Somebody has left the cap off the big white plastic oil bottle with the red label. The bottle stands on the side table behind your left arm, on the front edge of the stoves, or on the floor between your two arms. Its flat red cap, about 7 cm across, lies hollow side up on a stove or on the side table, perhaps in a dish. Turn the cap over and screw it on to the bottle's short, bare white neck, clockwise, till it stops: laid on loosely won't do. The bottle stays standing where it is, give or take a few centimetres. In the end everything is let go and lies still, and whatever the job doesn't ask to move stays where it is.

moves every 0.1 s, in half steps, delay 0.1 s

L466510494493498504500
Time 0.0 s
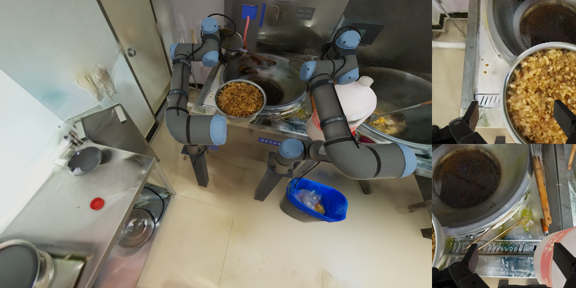C558 R642663461511589544596502472088 L503662499513589545596501471088

L431518485484498510500
L384528469473496513500
L365532457469494513500
L352534444466490508500
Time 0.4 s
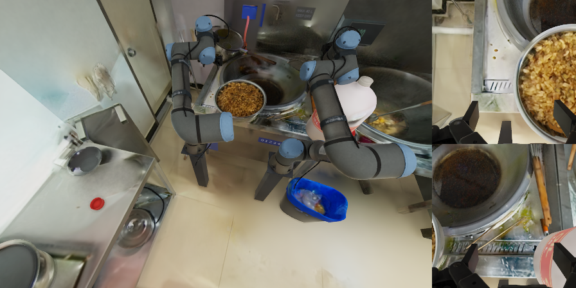C558 R642663461511589544596502472088 L485667494506595531596503473088

L357534440467488505500
L357532435469484499500
L357532435472480496500
L357530433479476494500
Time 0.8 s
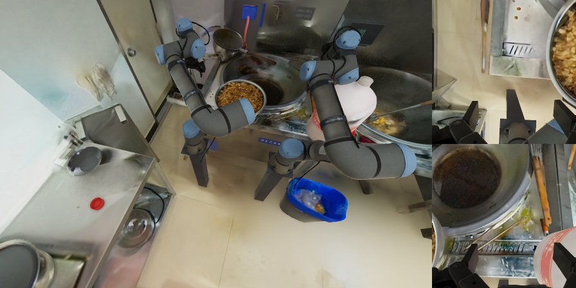C558 R642663461511589544596502472088 L458674482503599511598499482088

L360530432481474492500
L361532426486474492500
L363530423488472490500
L367528415492472491500
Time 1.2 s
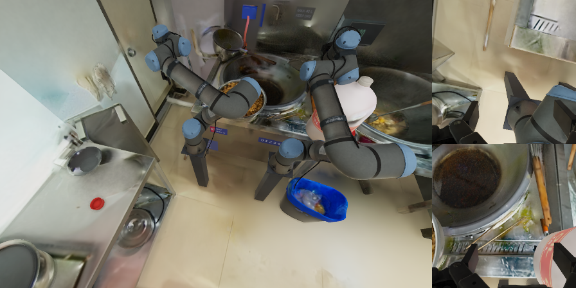C558 R642663461511589544596502472088 L433679469507600502600493499088

L368526412494474492500
L374526405496476493500
L378524400498478493500
L385522392499480496500
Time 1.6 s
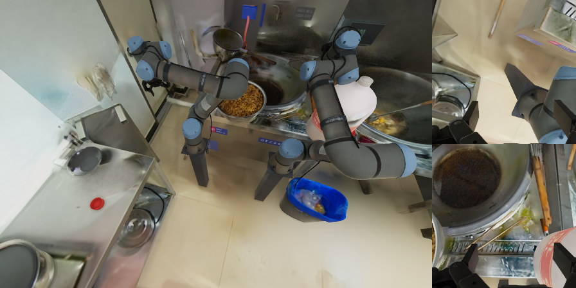C558 R642663461511589544596502472088 L409684452512599501598488516088

L388520386501482498500
L394518380501484498500
L398516375501486498500
L404516370502490501500
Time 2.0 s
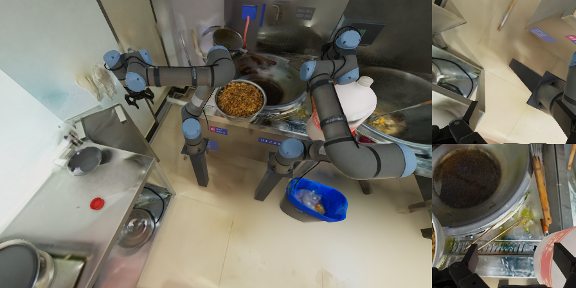C558 R642663461511589544596502472088 L389687430514599503595486526088

L406518369501492502500
L411520366
L414520365499496502500
L419522362501500504500
